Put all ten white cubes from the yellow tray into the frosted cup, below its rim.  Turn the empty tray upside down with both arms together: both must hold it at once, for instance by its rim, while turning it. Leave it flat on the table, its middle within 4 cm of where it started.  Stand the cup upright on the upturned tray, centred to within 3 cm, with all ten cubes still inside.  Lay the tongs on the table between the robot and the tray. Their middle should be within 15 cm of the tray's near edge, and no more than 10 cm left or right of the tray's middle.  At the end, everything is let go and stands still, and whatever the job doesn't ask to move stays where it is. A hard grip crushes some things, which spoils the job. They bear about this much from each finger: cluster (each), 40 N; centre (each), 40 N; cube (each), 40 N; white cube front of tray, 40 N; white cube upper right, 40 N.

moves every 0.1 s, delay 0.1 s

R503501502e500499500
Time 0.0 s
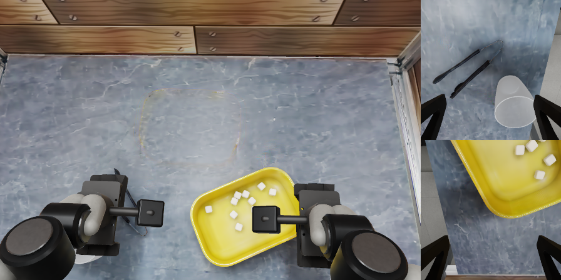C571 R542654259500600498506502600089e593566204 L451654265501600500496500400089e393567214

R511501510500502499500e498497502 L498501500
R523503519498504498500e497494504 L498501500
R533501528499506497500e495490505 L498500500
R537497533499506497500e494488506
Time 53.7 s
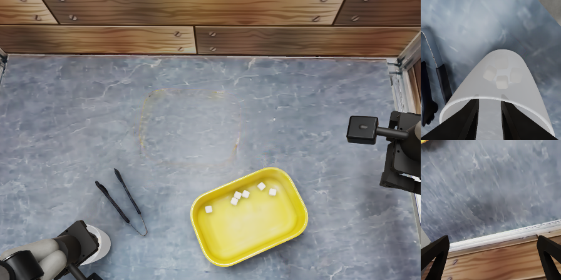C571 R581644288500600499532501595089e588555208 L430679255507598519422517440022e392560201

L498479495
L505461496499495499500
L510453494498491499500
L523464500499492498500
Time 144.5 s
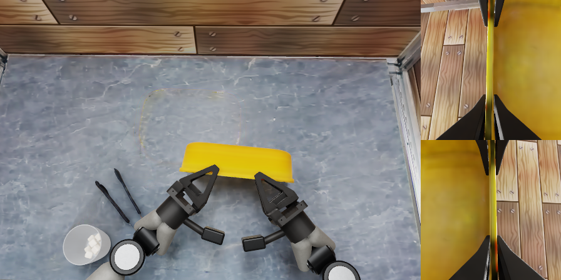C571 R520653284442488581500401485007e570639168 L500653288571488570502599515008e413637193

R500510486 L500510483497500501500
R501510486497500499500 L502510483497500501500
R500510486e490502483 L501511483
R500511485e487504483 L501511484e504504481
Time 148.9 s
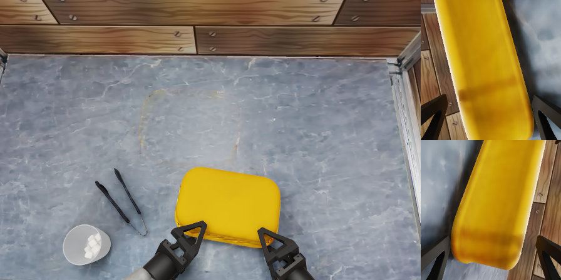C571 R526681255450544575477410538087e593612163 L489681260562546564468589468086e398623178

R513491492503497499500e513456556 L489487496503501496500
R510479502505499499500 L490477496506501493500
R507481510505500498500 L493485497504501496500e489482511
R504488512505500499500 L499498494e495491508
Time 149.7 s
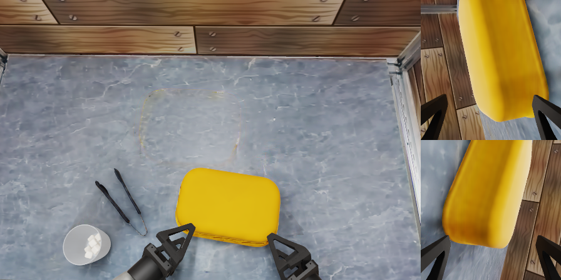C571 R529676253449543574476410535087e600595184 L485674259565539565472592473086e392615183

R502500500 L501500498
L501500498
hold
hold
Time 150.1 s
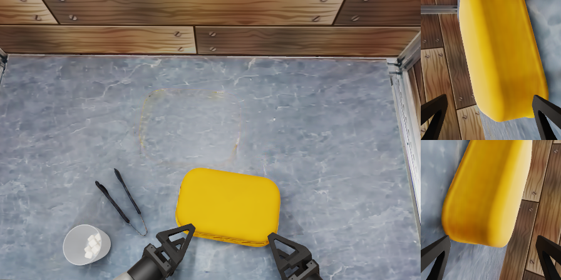C571 R530676253449542575475409534087e600594184 L485674259565539565473592473086e392614184

hold
hold
hold
hold
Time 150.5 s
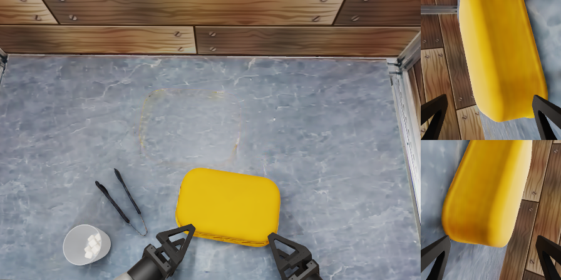C571 R530676253449542575475409535087e600594184 L485675258565539565473592473086e392614184

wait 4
R502501501499501499500e500499501
R507503506498502498500e500498502
R514505512496504496500e500495503
R521508518494507494500e500493505
R527508523493509493500e500491506
R532507526491510492500e500489508
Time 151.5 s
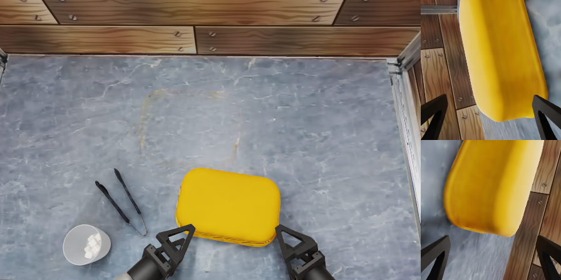C571 R537678259458551575473414543087e600592186 L485675258565539565473592473086e392614184

R537506528489512491500e500485509
R540503530489513491500e499484509
R541501528488514492500e498483509
R542496527487515492500e498480510
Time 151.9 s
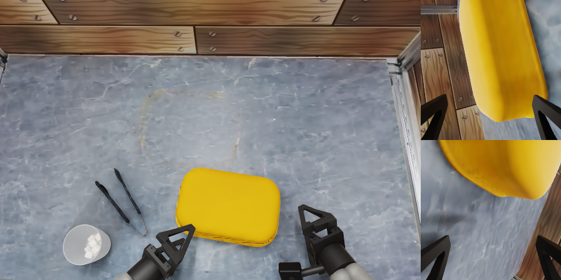C571 R553682267478568570474427563087e600586189 L485675258565539565473592473086e392614184

R541490527487515493500e498479510
R539487523486516495500e497478509
R536486516485516496500e497477507
R531483511484515497500e496477506
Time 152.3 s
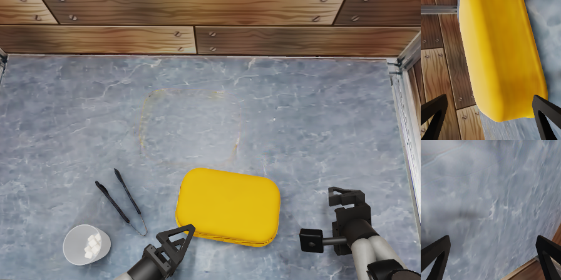C571 R569680273497583555486445582087e599578192 L485675258565539565473592473086e392614184

R527478509485515499500e495475505
R522477503485514500500e495475504
R517476499485513501500e494476502
R513473498486513501500e494476501
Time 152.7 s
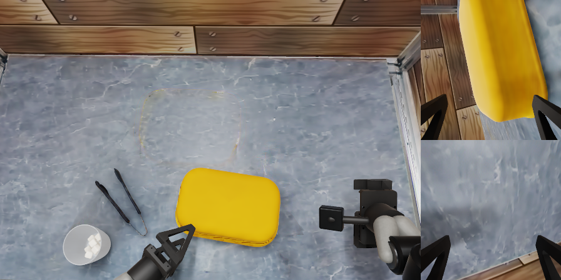C571 R578674273505593537502463593087e598569194 L485675258565539565473592473086e392614184

R510472495486512502500e493477500
R506472493487510503500e493478498
R504472493488510503500e493479497
R502474491489509503500e494482497
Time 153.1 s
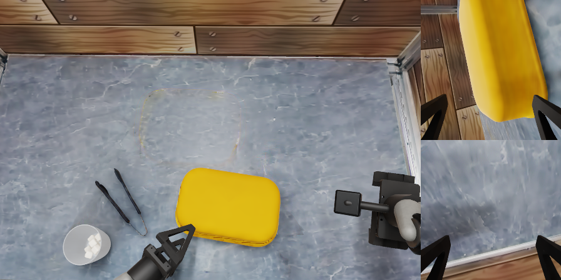C571 R582663268505599514520486597087e595560194 L485675258565539565473592473086e392614184

R499476492491507504500e494484496
R499479492492506503500e495486496
R499483492493506503500e496489497
R498487495495504502500e497492497
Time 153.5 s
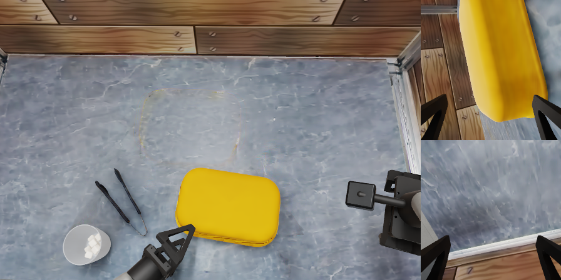C571 R581655265501600502529498596087e593555193 L485675258565539565473592473086e392614184

R499492496497502501500e498495498
R499498497e499498499
R499500497
R498500498
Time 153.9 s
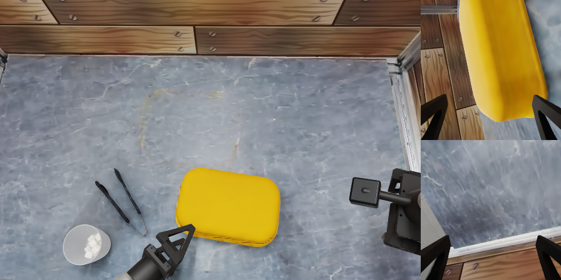C571 R582653265500600501531499595087e592553192 L485675258565539565473592473086e392614184

R498500498
R498500497
R499500498
hold
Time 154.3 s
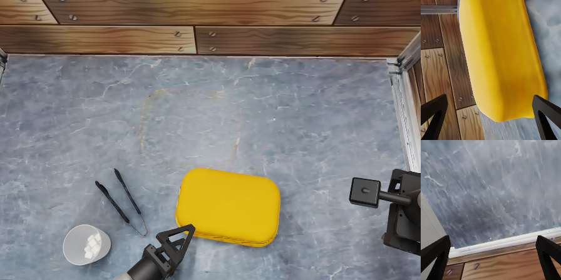C571 R581653264500600500531500595087e592553192 L485675258565539565473592473086e391613184

hold
L491493505501500499500
L482485510
L472475523503500499500
L469470532504500499500
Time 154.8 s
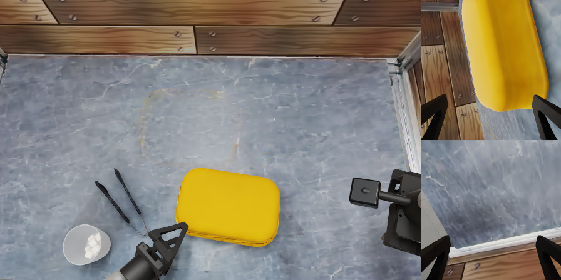C571 R581653264500600500531500595087e592553192 L479670262566537566476593472086e389608188

L477478526503501500500
L489487515
L495493508
L495495508501501500500
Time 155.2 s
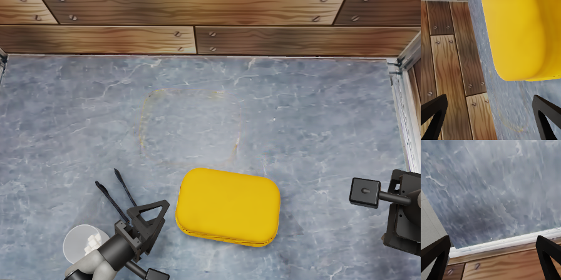C571 R581653264500600500531500595087e592553192 L473664270566535566476594474086e386599194

L495495508
L496496506e500492508
L497496505e501492508
L497494508502500500500
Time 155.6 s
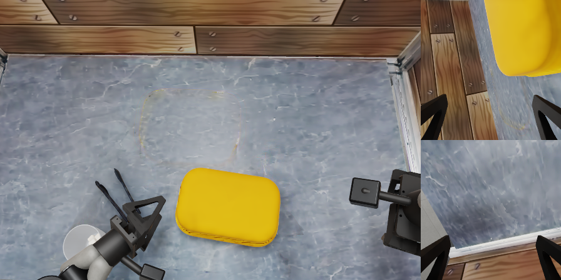C571 R581653264500600500531500595087e592553192 L471663271566535566476593474086e386597195

L498493509
L498496506
L499497504
L500497503
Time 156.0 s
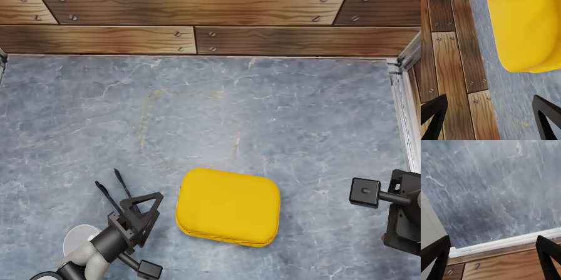C571 R581653264500600500531500595087e592553192 L470662273566535567476594475086e386596196

hold
hold
hold
hold
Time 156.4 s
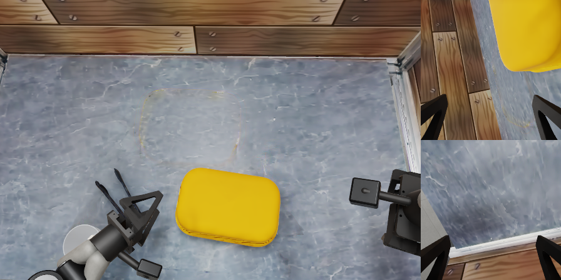C571 R581653264500600500531500595087e592553192 L470661274566534566476594476086e386596197

hold
L499501503500499500500e500501500
L494503511498496501500e501502502
L489506521494491502500e502502505
L486510528490487504500e504503509
L485511534488486504500e505503514
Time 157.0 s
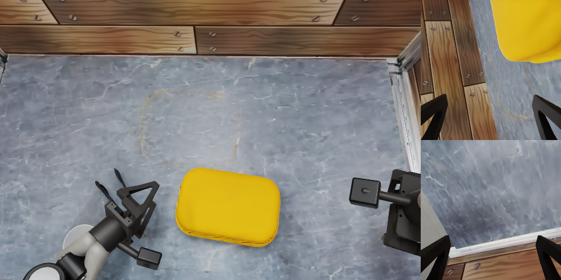C571 R581653264500600500531500595087e592553192 L466664281558541570477591466086e387596199

L486512536485485504500e507503519
L490513534481485504500e509501524
L499512529479487504500e511499528
L506511521477490504500e513495533
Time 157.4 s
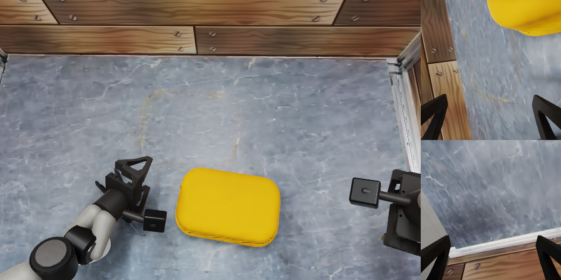C571 R581653264500600500531500595087e592553192 L462671294539564566481576438086e391596208

L512509512475492504500e515490536
L515507504473494506500e517484538
L516503496473497508500e520480538
L514499489474498510500e521475536
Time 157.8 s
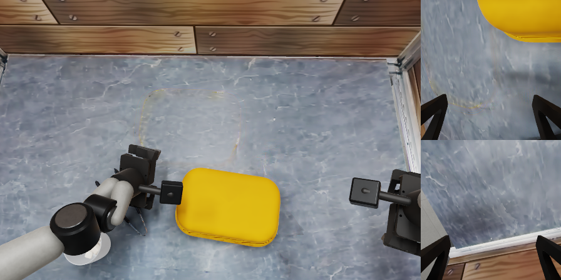C571 R581653264500600500531500595087e592553192 L466677294526588539482544412086e398591221

L509496484476498511500e522473532
L503494482479499512500e522472527
L499491483482499512500e520473522
L495491485485498511500e518476517
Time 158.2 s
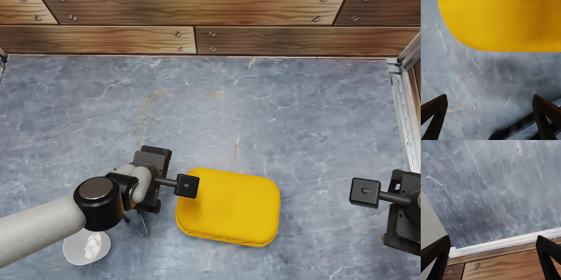C571 R581653264500600500531500595087e592553192 L467676287512598513480515403086e405583231

L495491488489498509500e514481512
L496495492494499506500e508489506
L498499495497500503500e503496502
L498502495
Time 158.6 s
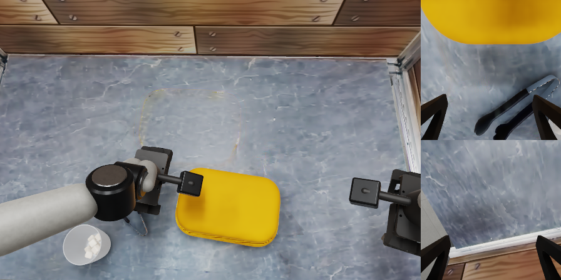C571 R581653264500600500531500595087e592553192 L466673284501600502481502402086e410576235

L497503495
L497503495
L498503495
L498502497
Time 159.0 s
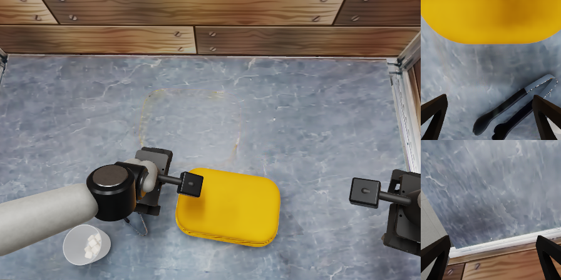C571 R581653264500600500531500595087e592553192 L466673283500600501481501402086e410576235

hold
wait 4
L508513499500500500495
L515525498500500500495
L522530496500501499495
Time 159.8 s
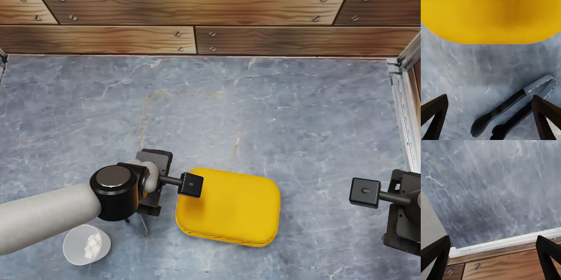C571 R581653264500600500531500595087e592553192 L467677283499600500482500402082e412579237

L523526496500501499495
L519515498501500499495
L516506499501500499495
L513500501501500500495
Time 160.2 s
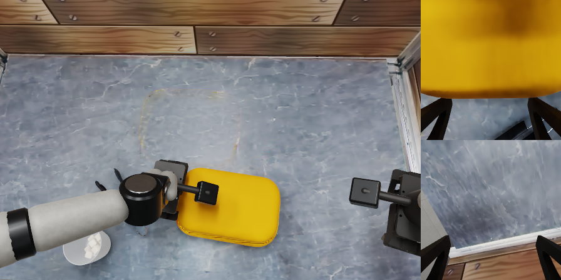C571 R581653264500600500531500595087e592553192 L474685280500600499481499402076e417586240

L512499503501500500495
L512500502501501499495
L512500501501500499495
L512500501501500500495
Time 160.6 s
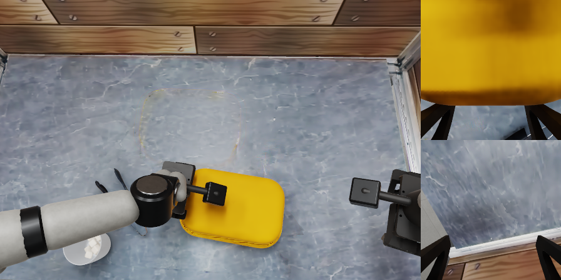C571 R581653264500600500531500595087e592553192 L478684280500600499481499402069e419587241

L513500501501500499495
L513499502501500499495
L511500501501500499495
L512499502501500499495
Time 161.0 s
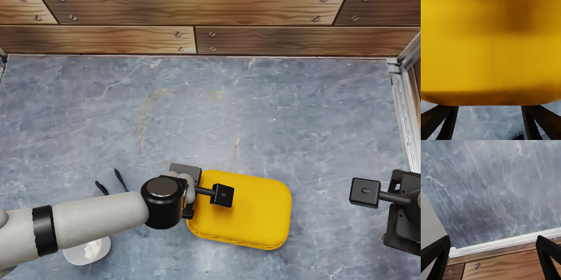C571 R581653264500600500531500595087e592553192 L482685279500600499481499402062e421589242

L513499503501500499495
L506491504501500499495
L498482504501500499495
L491468505501500500504
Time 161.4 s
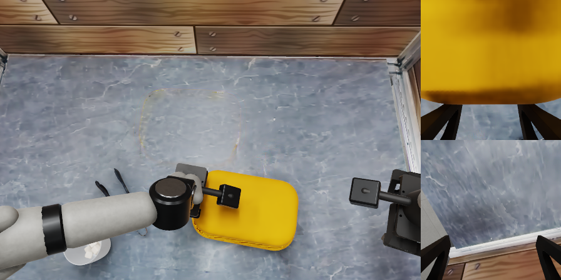C571 R581653264500600500531500595087e592553192 L485684279500600499480499402055e422588243

L487460507501499500506
L491460507501499500534
L495464505501499500531
L498479504501499500518
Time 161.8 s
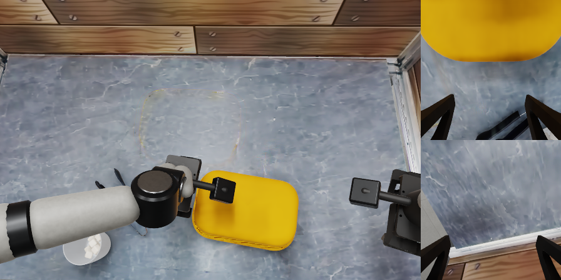C571 R581653264500600500531500595087e592553192 L481670280500600499480499402079e418579241

L499491504
L500498501
hold
hold
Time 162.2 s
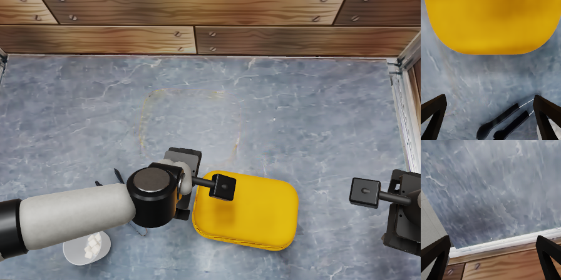C571 R581653264500600500531500595087e592553192 L481666281500600500481500402088e418576241

L500499502
L500499502
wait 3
L495500499e496498497
L480502496500499501500e489494491
L460504492500497502500e480488483
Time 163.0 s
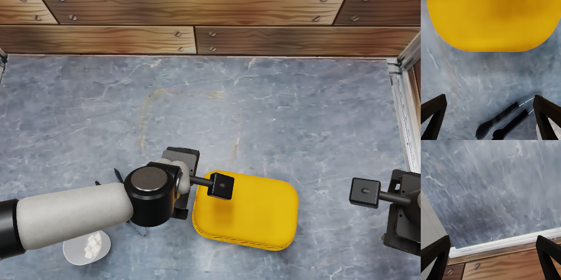C571 R581653264500600500531500595087e592553192 L479666281500600500482500402088e416575239

L442506486500496503500e472482473
L431504479500494504500e468477464
L426500472500492503500e468474457
L428497466500490501500e470471450
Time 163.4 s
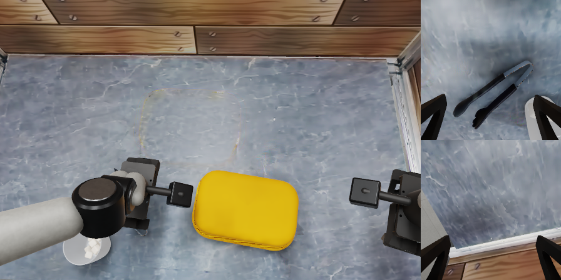C571 R581653264500600500531500595087e592553192 L453668273496600499489498401088e404568227

L433494462500489500500e475471446
L443492460501489499500e481473446
L455491462502489498500e488475448
L466491467502490498500e493480455
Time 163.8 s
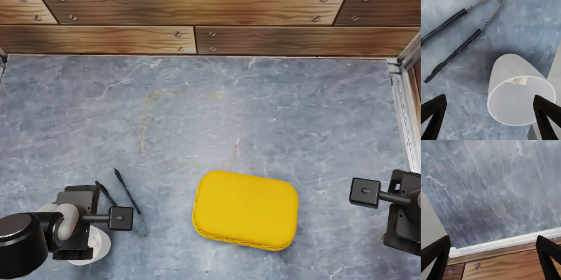C571 R581653264500600500531500595087e592553192 L432667260497600498503498400088e396559210

L478491475502492498500e497485465
L489494485502495498500e499491478
L496498494e500496490
hold
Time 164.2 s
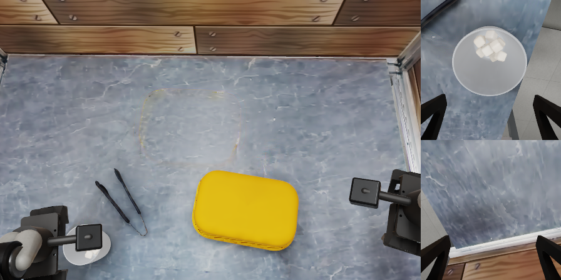C571 R581653264500600500531500595087e592553192 L422664252499600500513500401088e393553197

L502500499
L502500499
L502500499
hold
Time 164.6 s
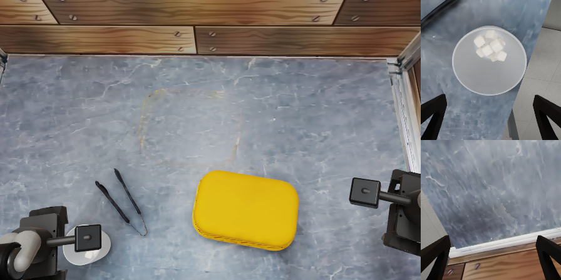C571 R581653264500600500531500595087e592553192 L423664252500600500513500401088e393553197

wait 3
L500506500
L499512501
L500516499
L500517500
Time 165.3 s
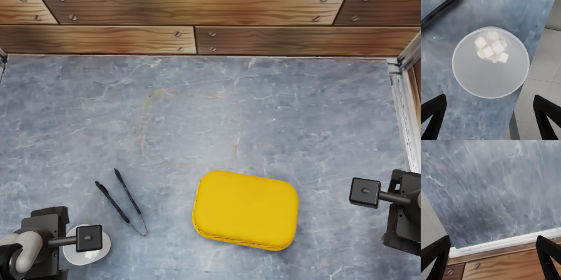C571 R581653264500600500531500595087e592553192 L423666252500600501513501401088e393554198

L504515501
L507513502
L510510504
L510508504
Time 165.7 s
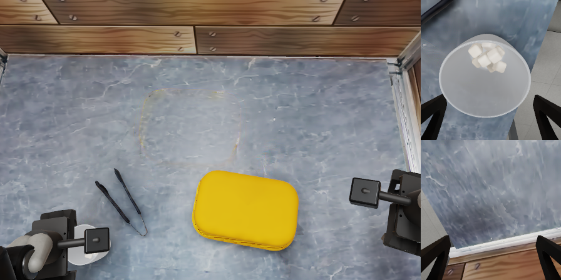C571 R581653264500600500531500595087e592553192 L425672252501600500512500401088e393558203

L511506504
L512504504
L509502504
L505501503
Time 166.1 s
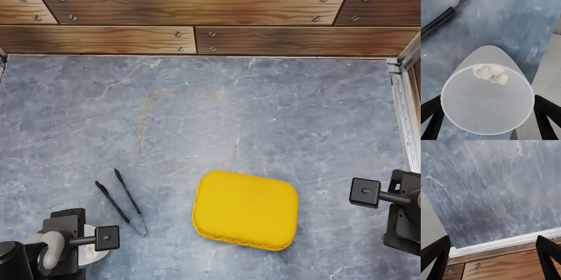C571 R581653264500600500531500595087e592553192 L428674252500600500513500401088e394560206

L503501502500500500495
L502500502500500500495
L501500502500500500492
L501500502500500500492
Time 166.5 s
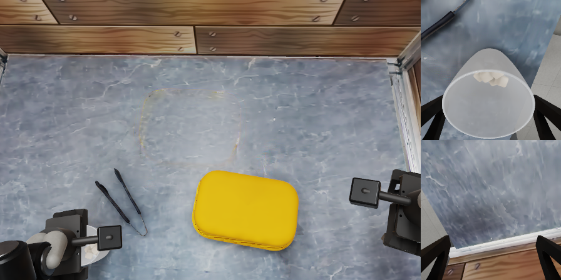C571 R581653264500600500531500595087e592553192 L429674252500600500513500401082e394560207

L501500502500500500492
L501500501500500500492
L500500500500500500495
L500500500500500500506
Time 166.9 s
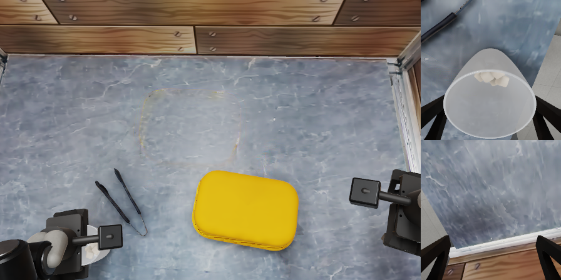C571 R581653264500600500531500595087e592553192 L429674253500600500513500401081e394560207

L500491500
L500482500
L499468501
L495461501
